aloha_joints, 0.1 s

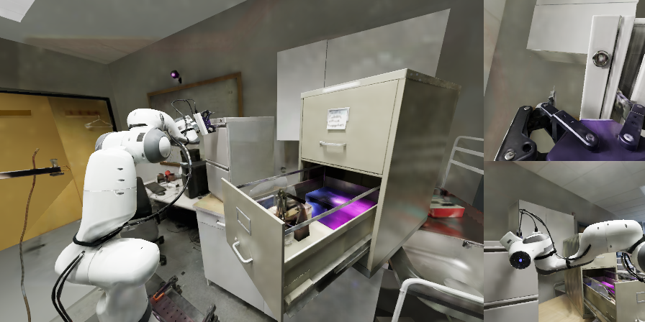R joints 26 16 4 -79 -116 127 17, 764 257 678, 90 -32 28, 25 -13 -96, 83. Camera -86 -495 639, 81 54 -24, 54 -84 -5
[0.449, 0.279, 0.072, -1.372, -2.021, 2.215, 0.294, 1.00]

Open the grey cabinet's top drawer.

[0.478, 0.221, 0.079, -1.429, -2.062, 2.156, 0.328, 1.00]
